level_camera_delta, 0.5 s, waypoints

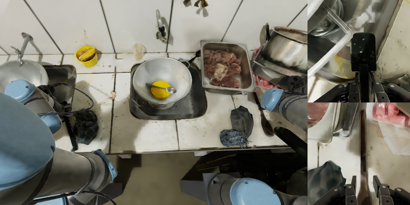R 572 692 314, -1 98 20, 100 0 4, 37. L -436 732 279, -6 99 12, 89 0 46, 21. Camera 901, 1 90 44, 100 -1 0

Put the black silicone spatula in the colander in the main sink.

R500500500500500500499 L508439524489523497479
